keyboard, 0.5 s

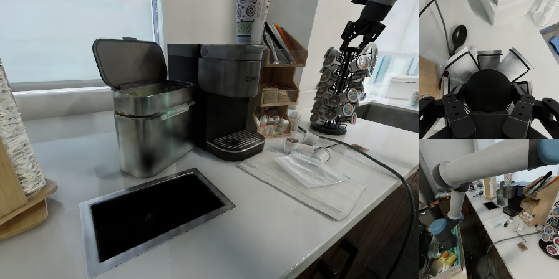R 543 -14 853, -7 91 40, 99 1 15, 62. Camera 320, 2 41 91, 100 -4 0

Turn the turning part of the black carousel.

> d3 w2 x40
